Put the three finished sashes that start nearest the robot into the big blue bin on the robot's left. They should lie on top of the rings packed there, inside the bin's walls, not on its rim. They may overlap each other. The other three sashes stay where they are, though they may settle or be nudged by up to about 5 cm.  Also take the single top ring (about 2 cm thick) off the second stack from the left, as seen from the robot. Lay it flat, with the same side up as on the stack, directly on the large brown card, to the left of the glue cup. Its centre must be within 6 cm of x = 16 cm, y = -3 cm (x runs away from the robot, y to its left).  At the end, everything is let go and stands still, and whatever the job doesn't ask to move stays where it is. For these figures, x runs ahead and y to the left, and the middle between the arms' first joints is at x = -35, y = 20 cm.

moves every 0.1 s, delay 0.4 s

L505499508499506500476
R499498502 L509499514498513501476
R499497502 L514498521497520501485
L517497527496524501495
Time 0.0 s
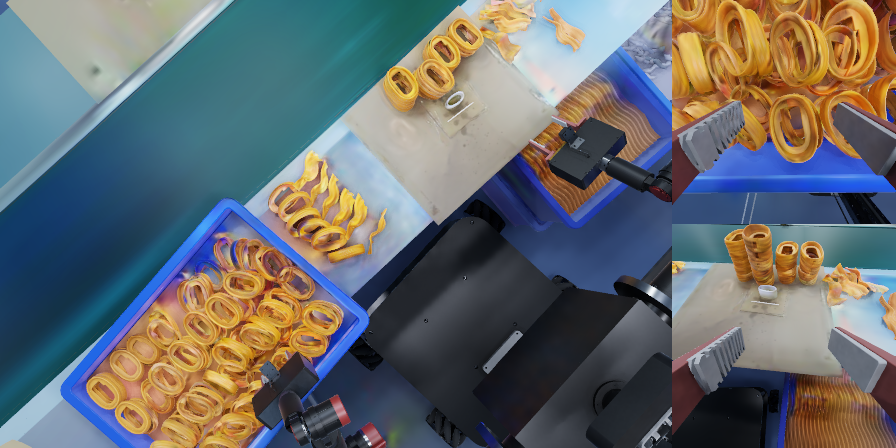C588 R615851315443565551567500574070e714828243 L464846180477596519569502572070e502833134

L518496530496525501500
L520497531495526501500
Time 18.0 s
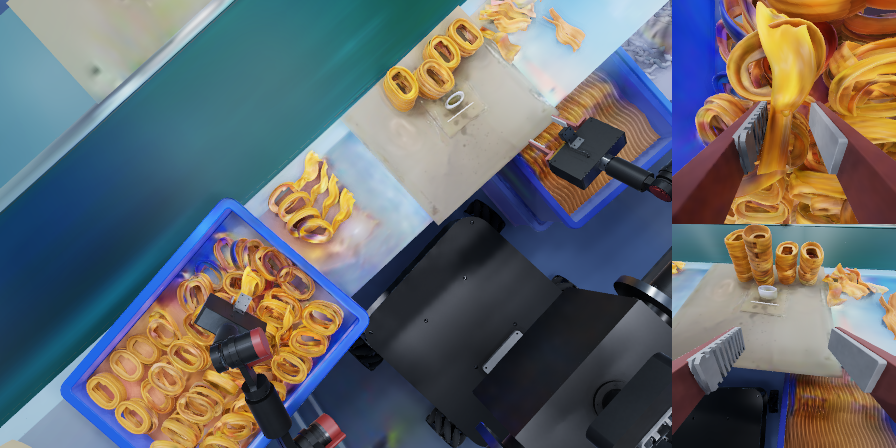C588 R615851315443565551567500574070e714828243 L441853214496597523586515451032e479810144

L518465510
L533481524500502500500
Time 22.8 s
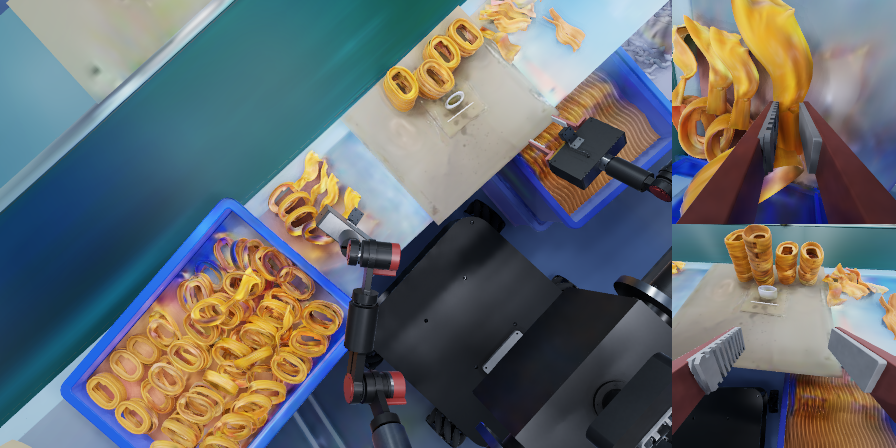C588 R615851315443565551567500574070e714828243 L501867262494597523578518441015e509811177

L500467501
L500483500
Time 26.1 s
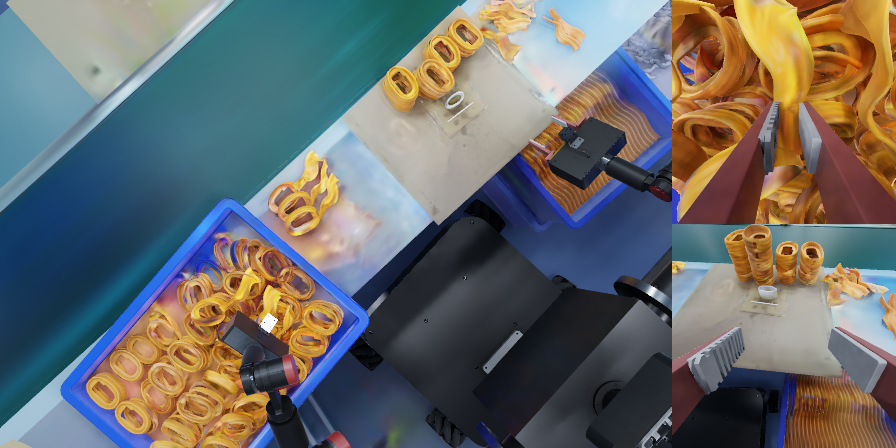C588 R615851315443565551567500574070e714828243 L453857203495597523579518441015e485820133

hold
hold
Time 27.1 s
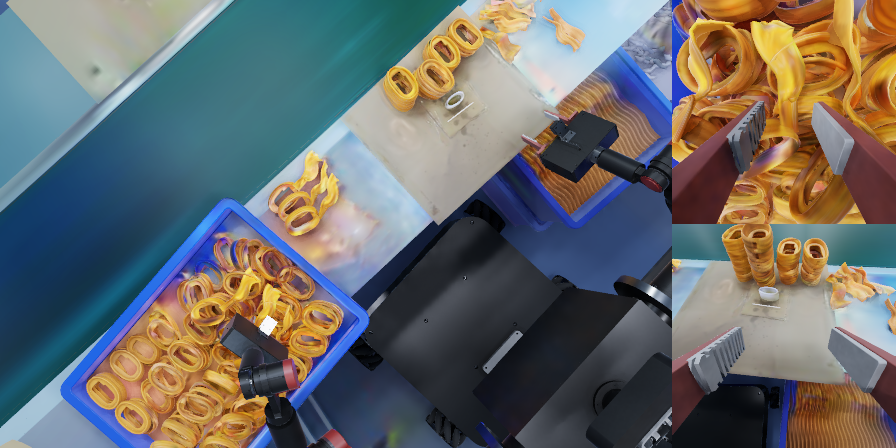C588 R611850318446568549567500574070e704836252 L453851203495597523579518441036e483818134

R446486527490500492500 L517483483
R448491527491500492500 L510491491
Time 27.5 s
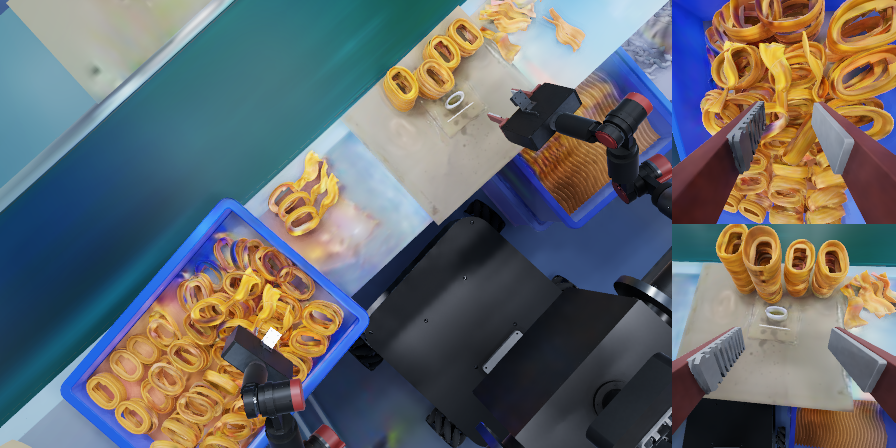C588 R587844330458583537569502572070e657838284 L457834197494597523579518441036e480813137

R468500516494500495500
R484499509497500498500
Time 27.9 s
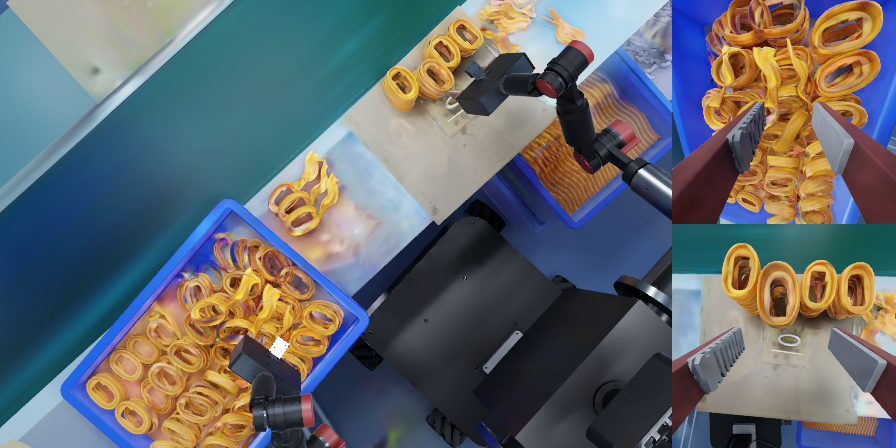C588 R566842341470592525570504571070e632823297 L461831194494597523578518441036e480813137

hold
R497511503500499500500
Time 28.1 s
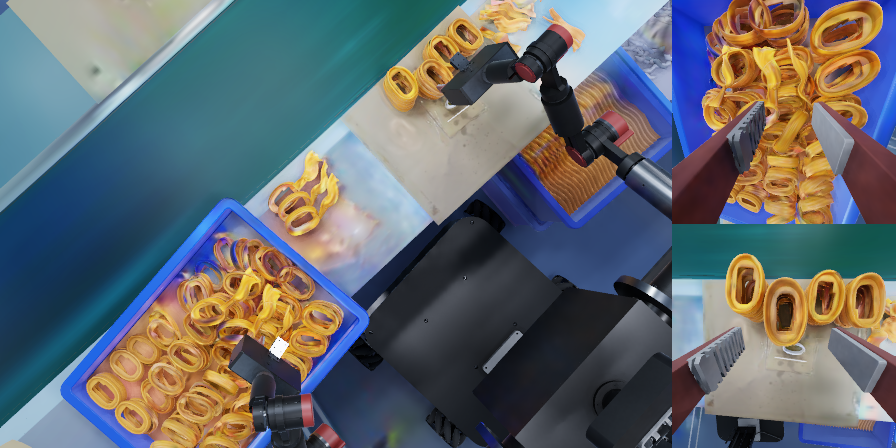C588 R561842344473594521570504571070e626818300 L461831194494597523578518441036e480813137

R494521505
R494523505500499499500
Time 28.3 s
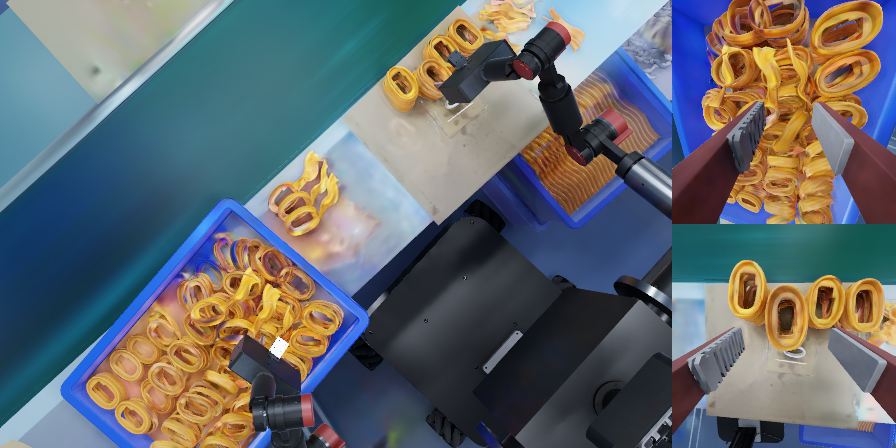C588 R560842344473594521570505571070e626817300 L461831194494597523578518441036e480813137

R494522505
R495517504
R496512502
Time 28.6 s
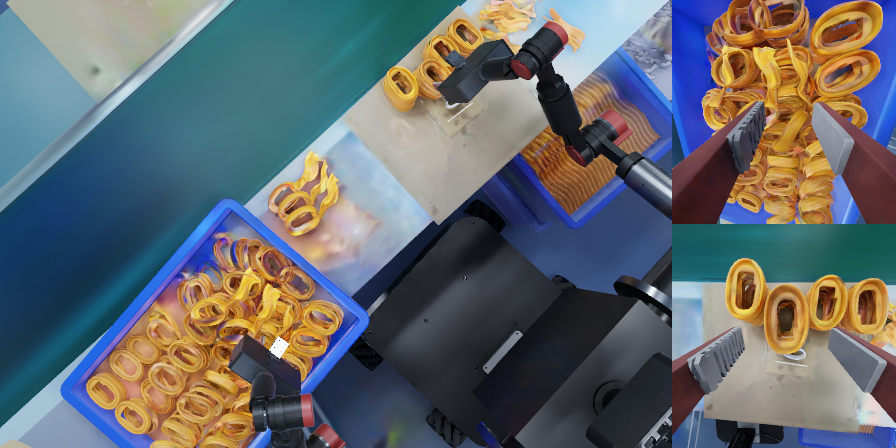C588 R559845345473594521570504571070e626818300 L461831194494597523578518441036e480814137

R497509502
R498508502
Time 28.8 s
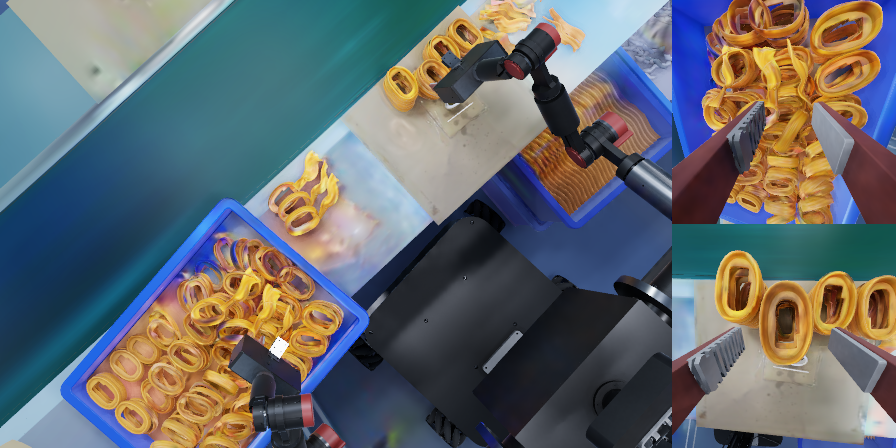C588 R558850346473594520569504572070e627819299 L461831194494597523578518441036e480814137

R498508502
R498508501
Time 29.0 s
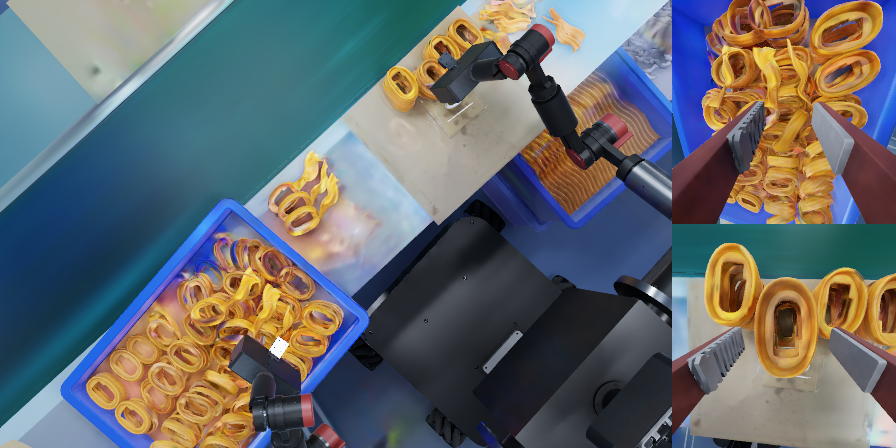C588 R557853347473594520569504572070e627819298 L461831194494597523578518441036e480814137

R499505500
hold
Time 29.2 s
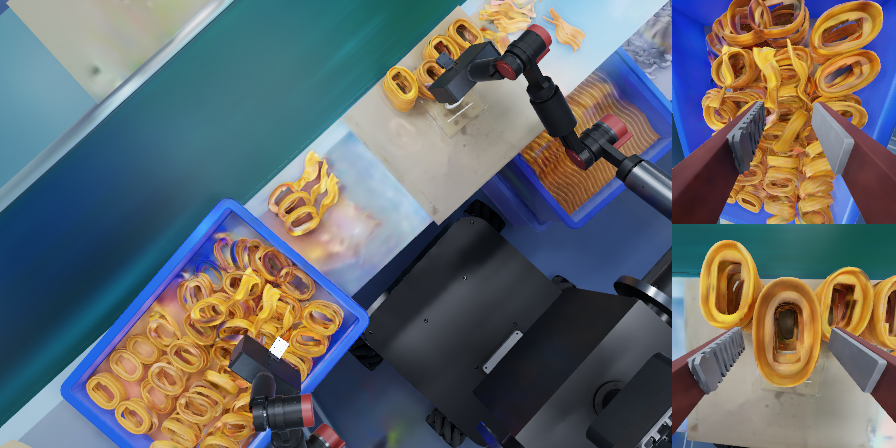C588 R556855347473594520569504572070e627819298 L461831194494597523578518441036e480814137

hold
hold
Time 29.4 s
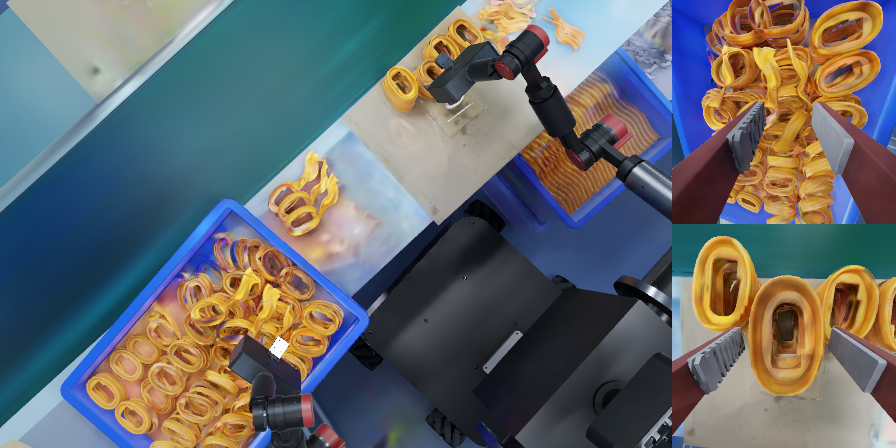C588 R556857347473594520569504572070e627820298 L461831194494597523578518441036e480814137

R500500500500500500460
R499500500500500500460
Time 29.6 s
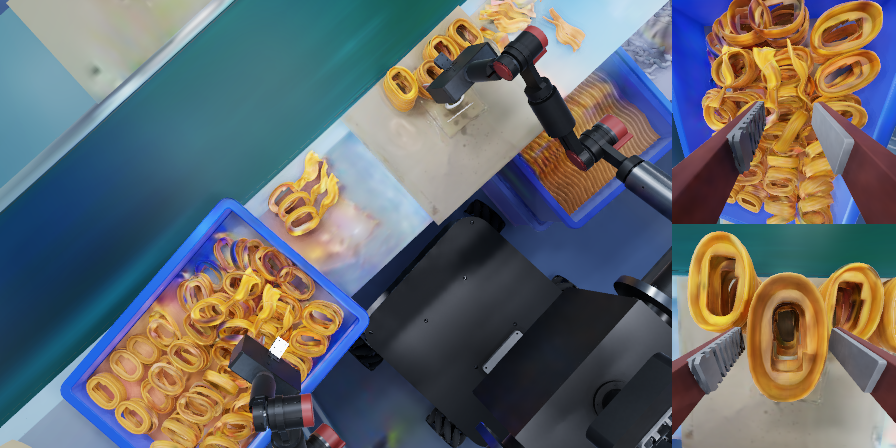C588 R556858347473594520569504572070e627820298 L461831194494597523578518441036e480814137

R500500500500500500460
R500500500500500500460
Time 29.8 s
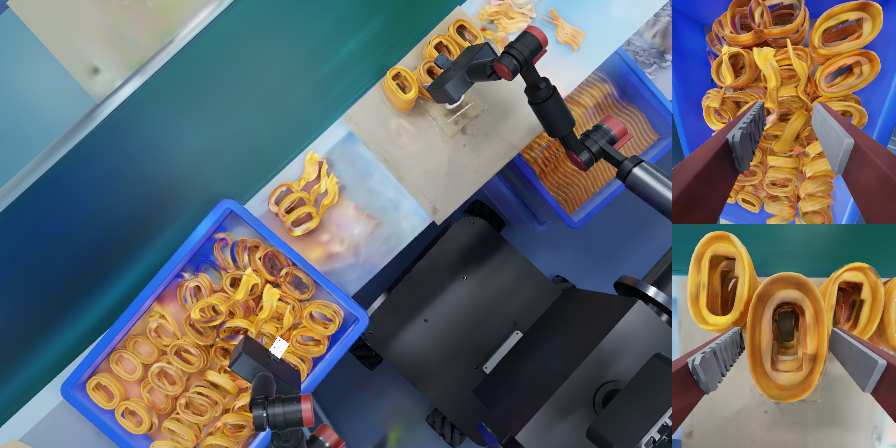C588 R556858347473594520569504572070e627820298 L461831194494597523578518441036e480814137

R500500500500500500460
R500491500
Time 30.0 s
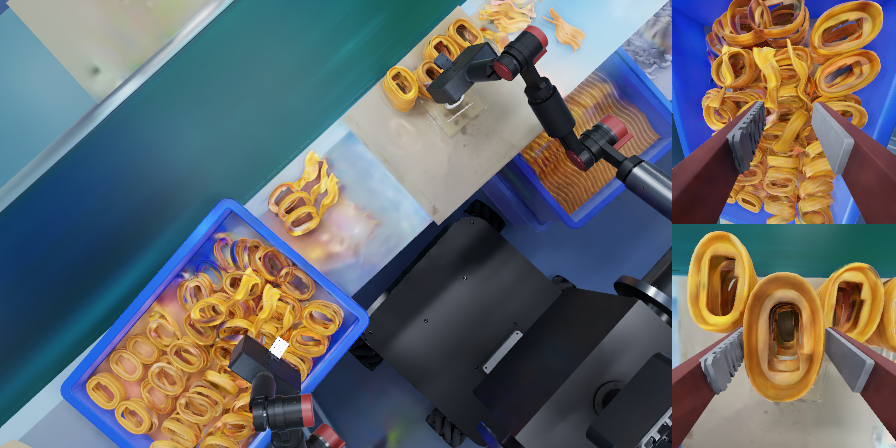C588 R556858348473594520569504572060e627820298 L461831194494597523578518441036e480814137

R500483499
R503481492
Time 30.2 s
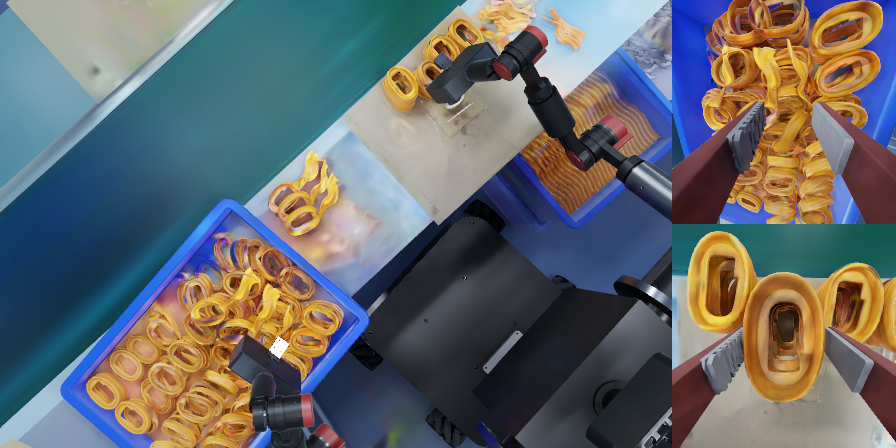C588 R556858348473594520569504572060e627820298 L461831194494597523578518441036e480814137

R505482485
R502490491
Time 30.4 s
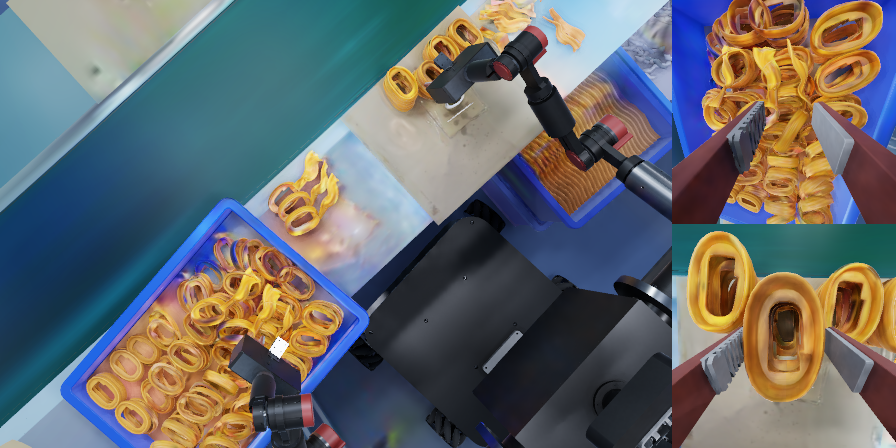C588 R556858348473594520569504572060e627820298 L461831194494597523578518441036e480814137

R500498498
hold
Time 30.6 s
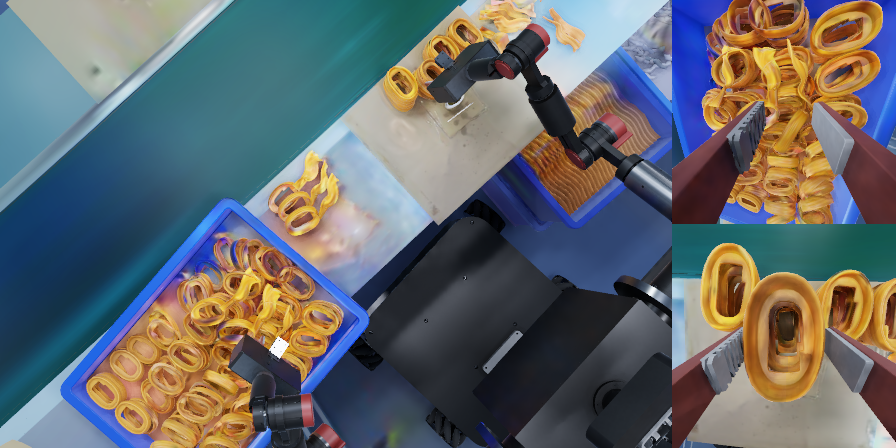C588 R556853347473594520569504572060e626819298 L461831194494597523578518441036e480814137

hold
R500502487
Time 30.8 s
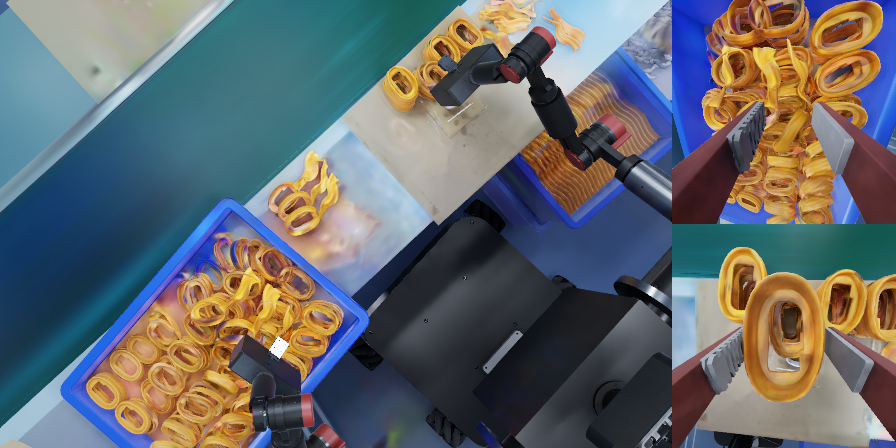C588 R557850344473594520569504572060e626819298 L461831194494597523578518441036e480814137

R500504474
R498510460
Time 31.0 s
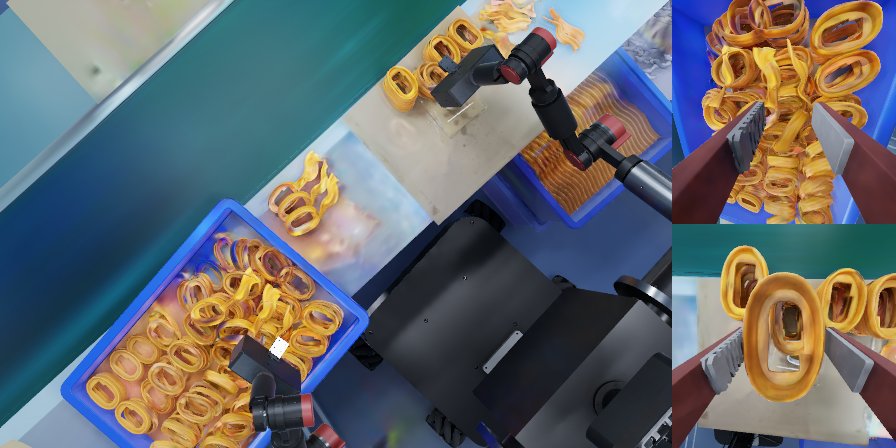C588 R557850344473594520569504572060e626819297 L461831194494597523578518441036e480814137

R497514451501500499490
R495523456
R493530464
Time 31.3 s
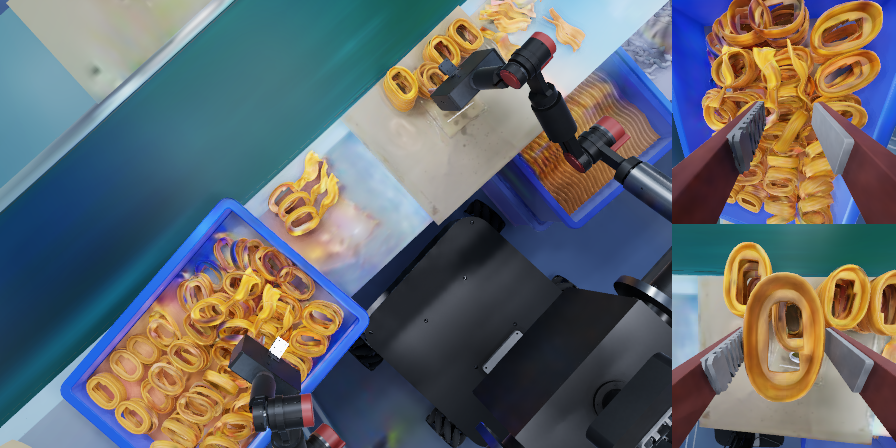C588 R557850342473594521570504572060e626820297 L461831194494597523578518441036e480814137

R491535474501499499490
R490539483
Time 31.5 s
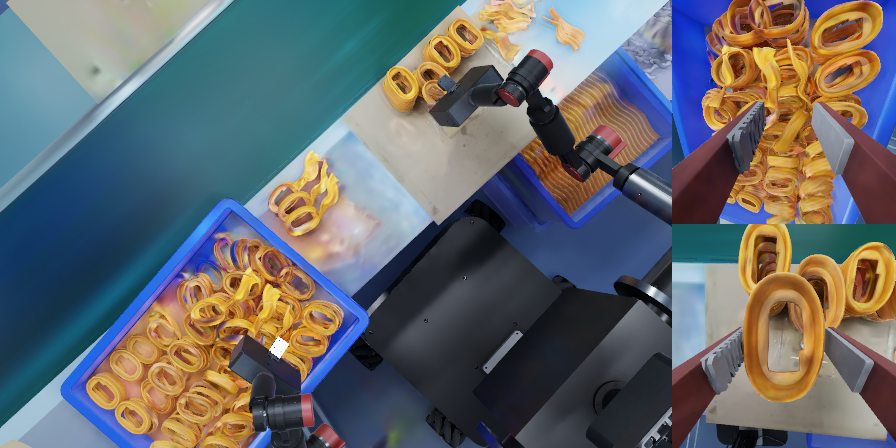C588 R556852331473594521570503572060e626824290 L461831194494597523578518441036e480814137

R492535489
R494529492
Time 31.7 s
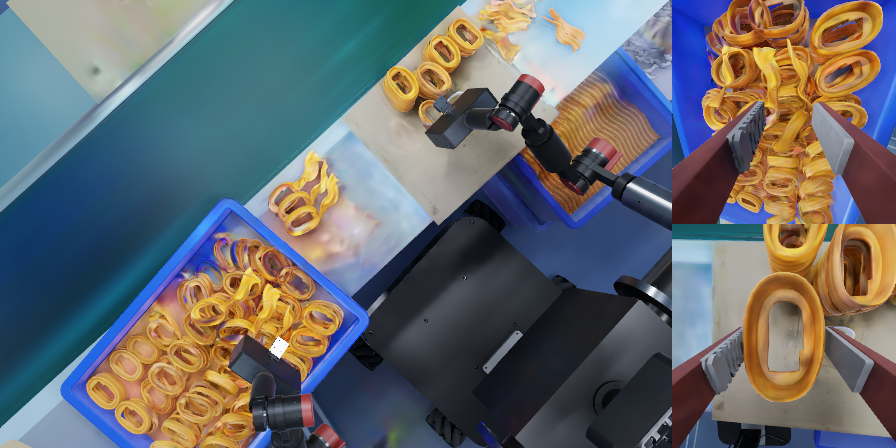C588 R555858322474594522569503572060e627828284 L461831194494597523578518441036e480814137

R497521495
R498513498
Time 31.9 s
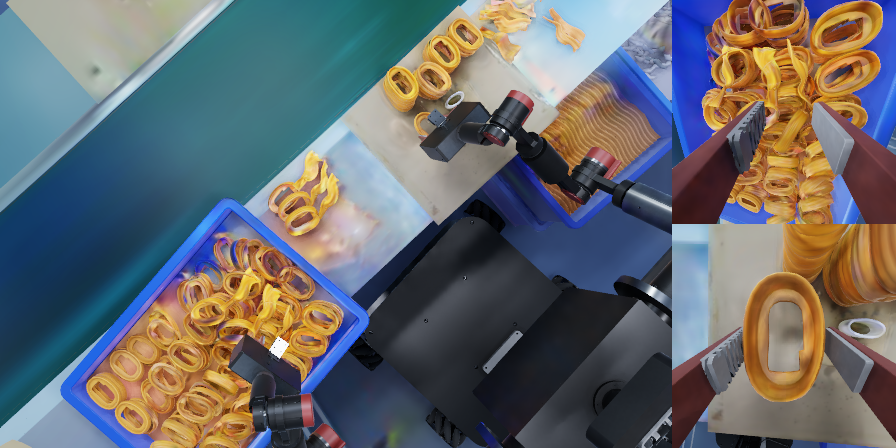C588 R553866317474594522569502572060e629831279 L461831194494597523578518441036e480814137

R500512499
R500512499
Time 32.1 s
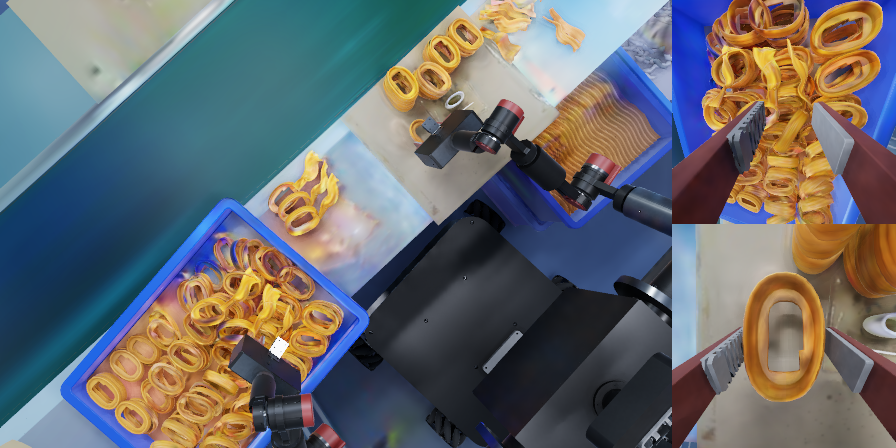C588 R551873315475594522569501572060e630832277 L461831194494597523578518441036e480814137

R500507500
hold
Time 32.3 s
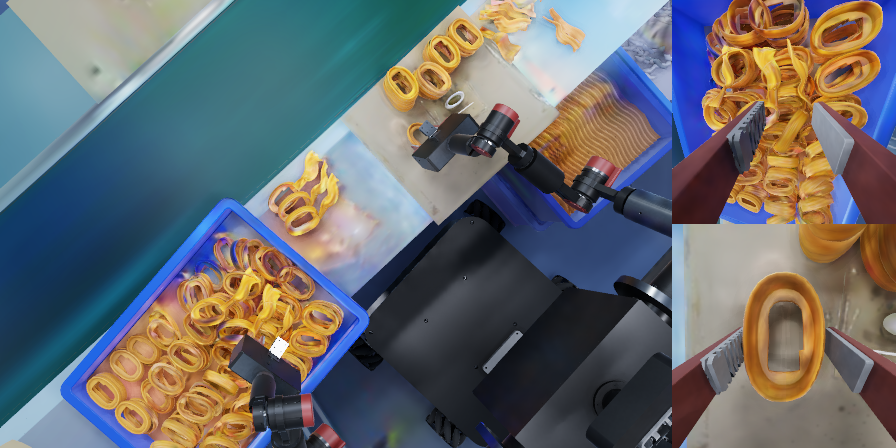C588 R551877314475594522569501573060e631833275 L461831194494597523578518441036e480814137

hold
hold
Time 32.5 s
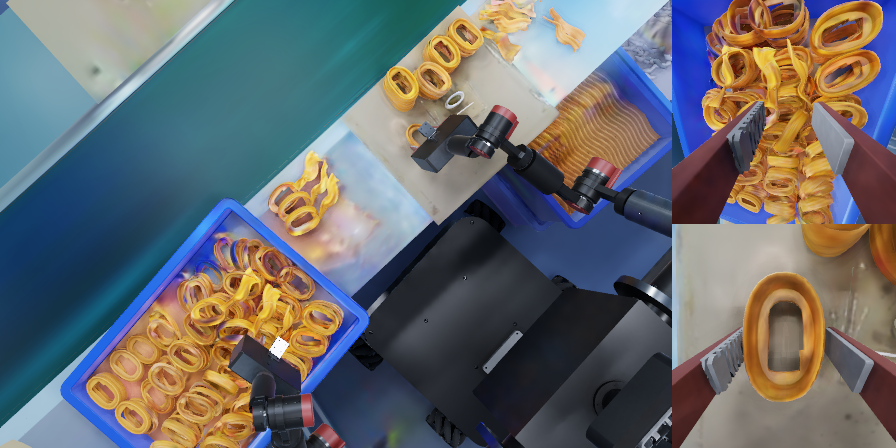C588 R550879314475594522569501573060e631834275 L461831194494597523578518441036e480814137

R500500500500500499514
R500500500500500499510
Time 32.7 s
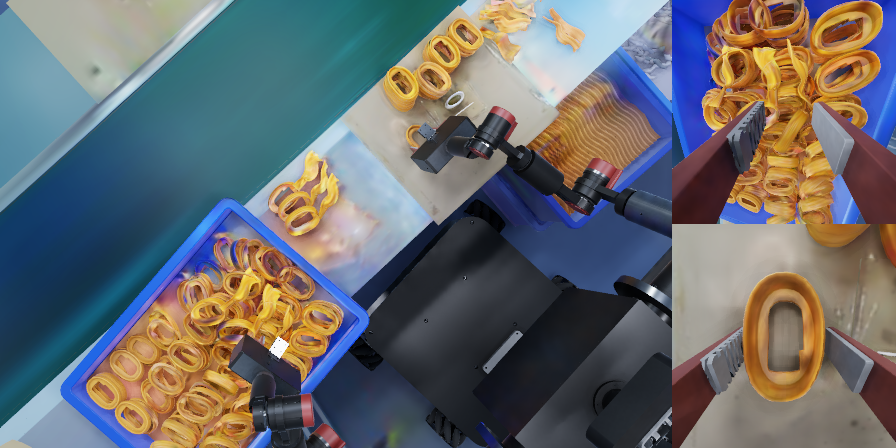C588 R551881314475594522569501573060e632834274 L461831194494597523578518441036e480814137

R499499500500500500508
hold
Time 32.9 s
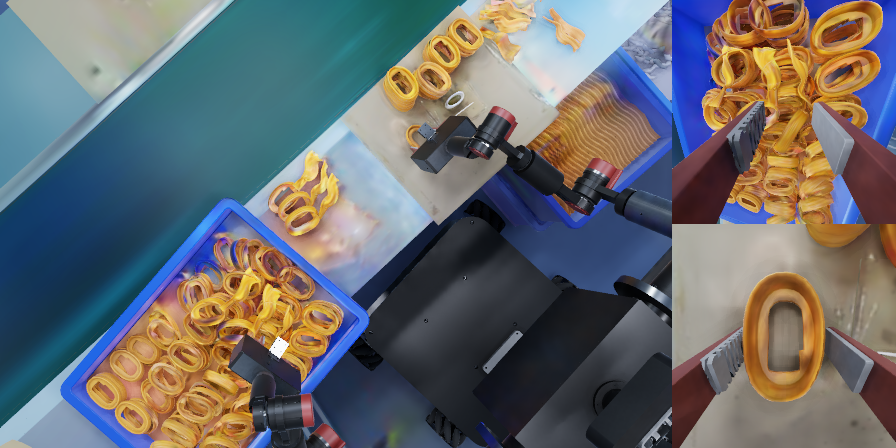C588 R551881314475594522569501573060e632834275 L461831194494597523578518441036e480814137

hold
hold
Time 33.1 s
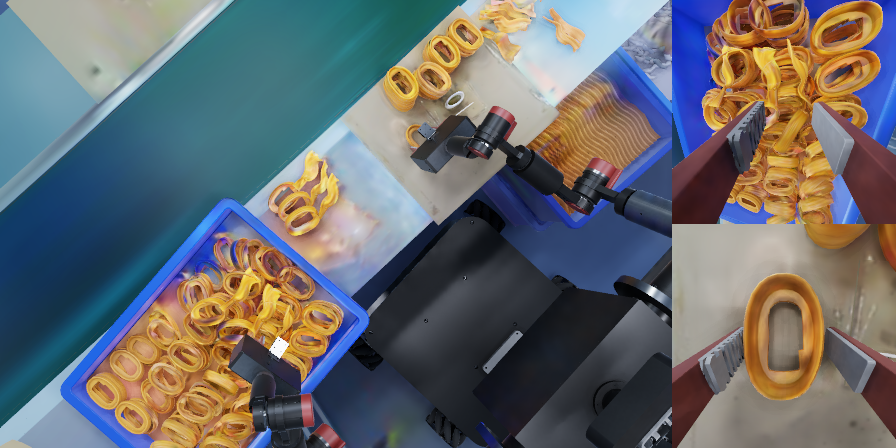C588 R551881314475594522569501573066e632834275 L461831194494597523578518441036e480814137

R504489497
R507477494
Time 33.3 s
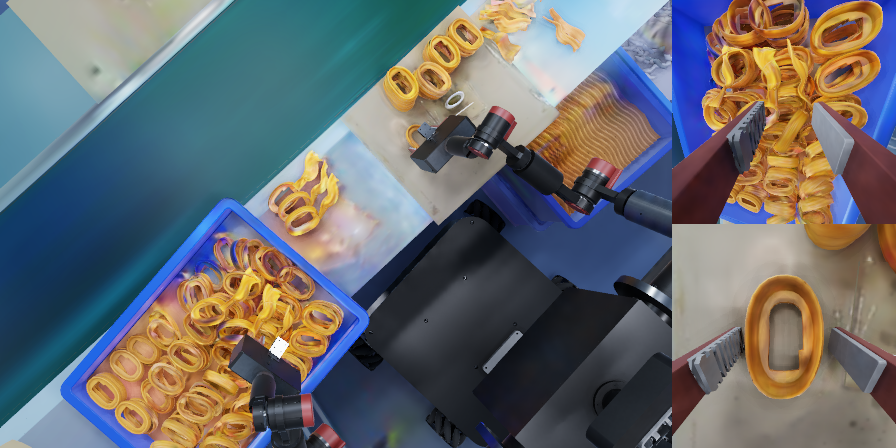C588 R550881314475594522569501573070e631834275 L461831194494597523578518441036e480814137

R509463492
R512455489
R510458491
R510466492
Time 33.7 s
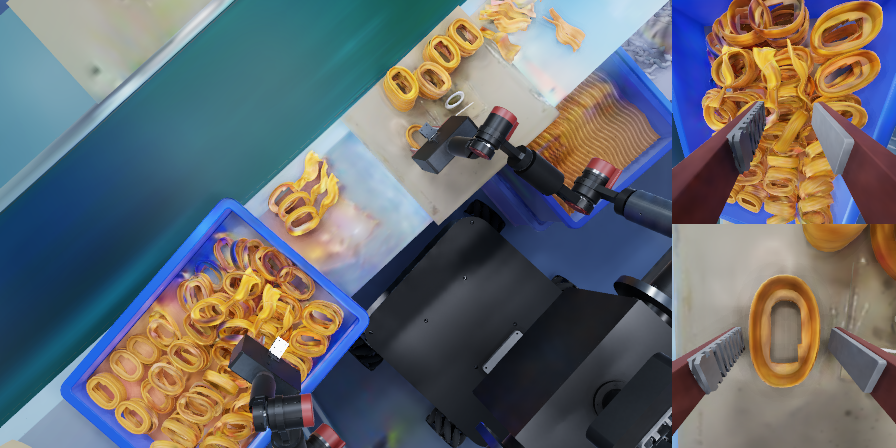C588 R552877313476594522569501573070e631834275 L461831194494597523578518441036e480814137

R504481496
R500496499
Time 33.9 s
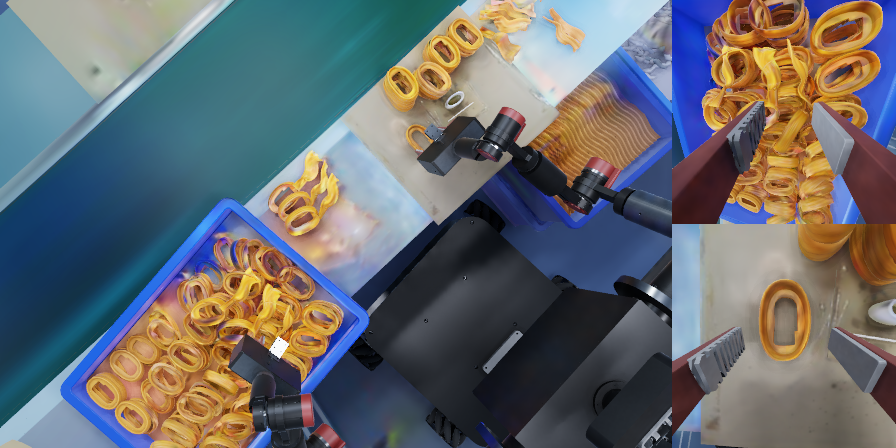C588 R553871311476594522569501573070e631833275 L461831194494597523578518441036e480814137

hold
hold
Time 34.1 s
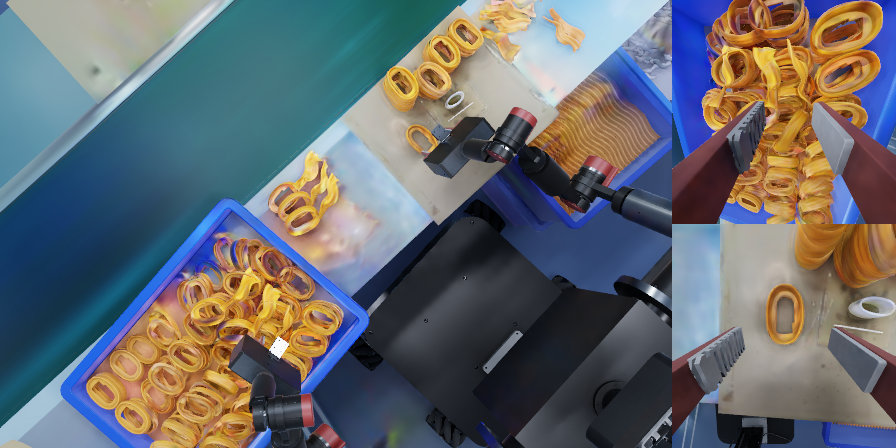C588 R556860309476594522569501573070e628832276 L461831194494597523578518441036e480814137

hold
hold
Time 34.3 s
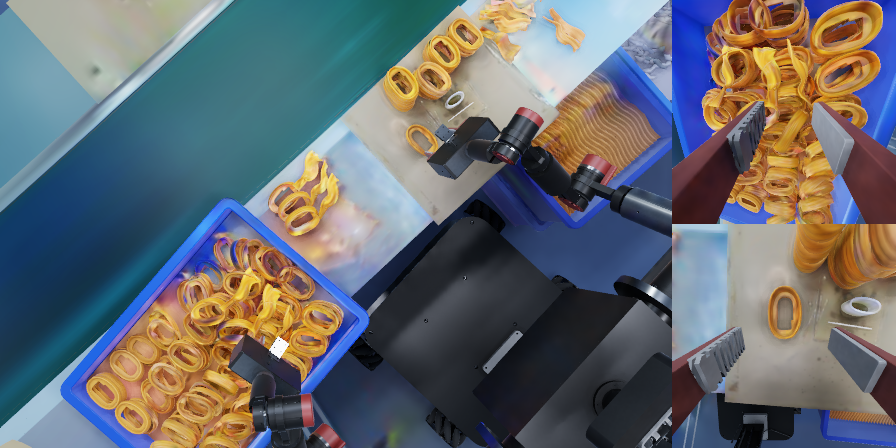C588 R557857308475594522569501573070e627831276 L461831194494597523578518441036e480814137

hold
hold
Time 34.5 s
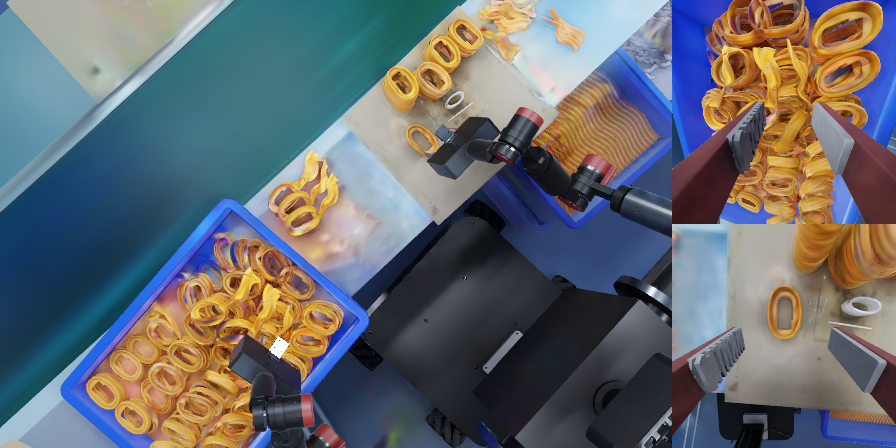C588 R557857308475594522569501573070e627831276 L461831194494597523578518441036e480814137

hold
hold
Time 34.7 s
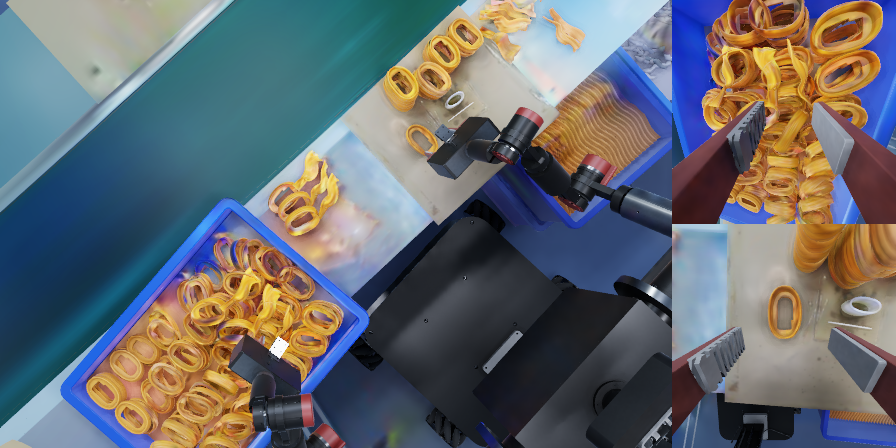C588 R557857308475594522569501573070e627831276 L461831194494597523578518441036e480814137

hold
hold
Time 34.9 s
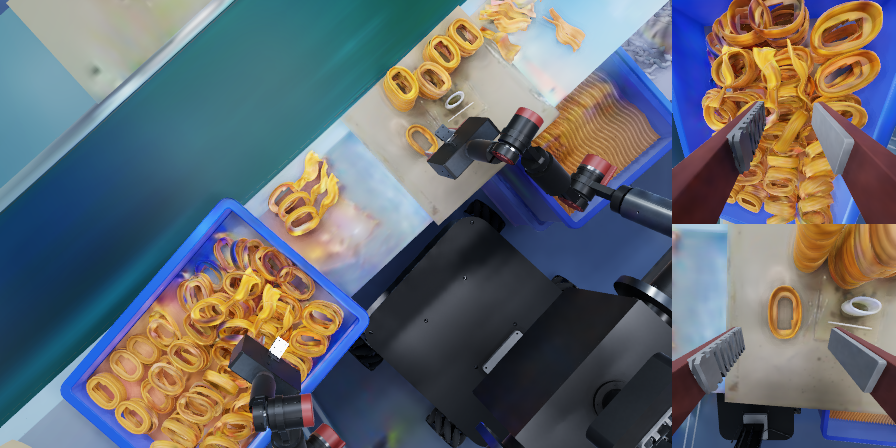C588 R557857308475594522569501573070e627831276 L461831194494597523578518441036e480814137

hold
hold
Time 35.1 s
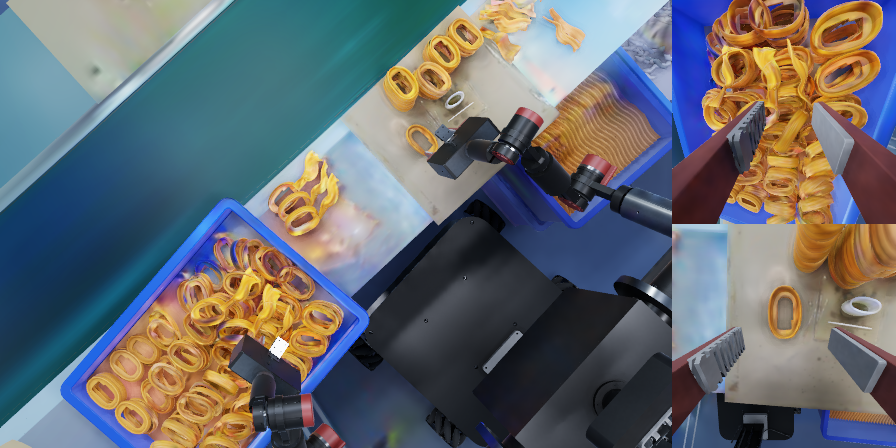C588 R557857308475594522569501573070e627831276 L461831194494597523578518441036e480814137

done
